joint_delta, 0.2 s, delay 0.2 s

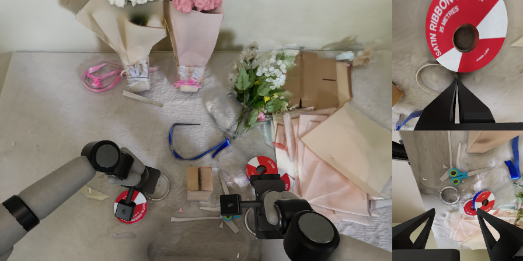R joints -54 73 -74 -142 -6 59 -58, 300 -182 133, -1 0 -100, 100 -1 -1, 89. L joints -47 39 -64 -89 -72 -59 -47, 390 123 14, 0 0 -100, 32 95 0, 2. Camera 265 -4 764, 35 -4 -93, -3 -100 3

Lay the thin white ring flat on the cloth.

L489507497491520499491498
